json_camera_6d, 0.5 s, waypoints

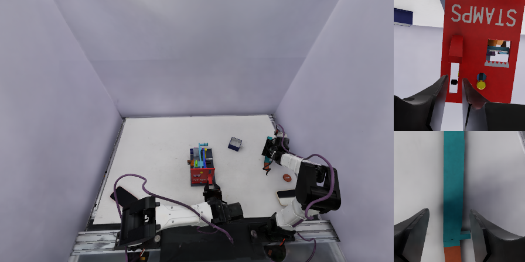R 444 135 949, 25 -9 96, 93 28 -22, 52. L 67 253 736, -2 -16 99, -100 7 -1, 21. Camera 878, 0 -62 -79
{"right": {"position": [0.444, 0.135, 0.949], "rotation": [0.253, -0.955, -0.157, 0.934, 0.283, -0.218], "gripper": 0.052}, "left": {"position": [0.067, 0.253, 0.736], "rotation": [0.066, 0.985, 0.159, -0.998, 0.069, -0.012], "gripper": 0.021}}

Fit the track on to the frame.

{"right": {"position": [0.454, 0.136, 0.975], "rotation": [0.252, -0.956, -0.150, 0.934, 0.281, -0.221], "gripper": 0.051}, "left": {"position": [0.067, 0.253, 0.736], "rotation": [0.066, 0.985, 0.159, -0.998, 0.069, -0.012], "gripper": 0.020}}
